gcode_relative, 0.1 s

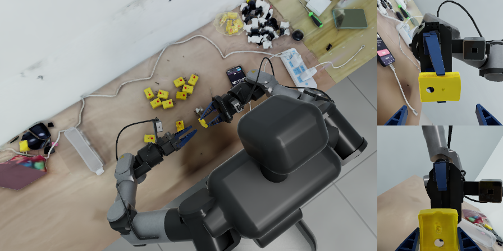R 275 -9 178, -8 99 11, 87 2 50, 32. L 275 54 182, 0 -100 0, -50 0 86, 60. Camera 78 207 1336, 19 -13 -97, -57 -82 0

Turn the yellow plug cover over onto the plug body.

T1 G91 G1 X0.0 Y0.0 Z0.0 A0.0 B0.0 C0.0 S21.2
T2 G91 G1 X0.0 Y-2.5 Z-1.0 A0.0 B0.0 C0.0 S61.3
